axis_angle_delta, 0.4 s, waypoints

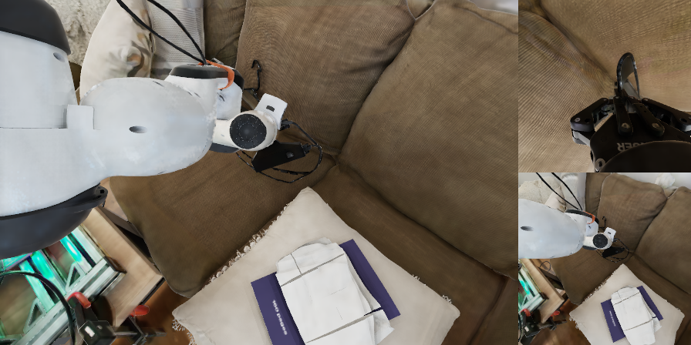R 611 -166 94, 54 33 -77, -73 64 -24, 10. Camera 231 -527 741, 31 39 -86, 64 -76 -11

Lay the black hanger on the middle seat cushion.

position: -2.6 -3.4 2.1; rotation: -0.16 -0.44 0.89 1.3; gripper: 0.0
